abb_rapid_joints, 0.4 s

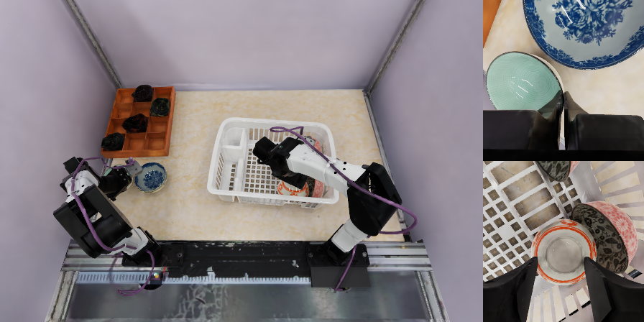R joints 44 91 66 -65 36 77, 243 -174 109, 38 -42 -82, -57 -81 15, 62. L joints 43 79 44 -42 32 93, 231 438 60, 48 -26 -84, -74 -63 -23, 3. Camera -154 -17 947, 48 3 -87, 0 -100 -3
T_ROB_R: MoveAbsJ [43.6,91.3,66.1,-65.4,36.1,76.8], vmax, fine, tool0;
T_ROB_R: g_MoveTo 61.7;
T_ROB_L: MoveAbsJ [43.4,79.5,43.6,-42.1,31.8,93.5], vmax, fine, tool0;
T_ROB_L: g_MoveTo 2.9;

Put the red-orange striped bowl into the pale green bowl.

T_ROB_R: MoveAbsJ [43.0,90.8,64.1,-63.4,37.5,75.9], vmax, fine, tool0;
T_ROB_R: g_MoveTo 50.9;
T_ROB_L: MoveAbsJ [44.6,79.0,45.4,-45.4,31.6,95.6], vmax, fine, tool0;
T_ROB_L: g_MoveTo 19.7;
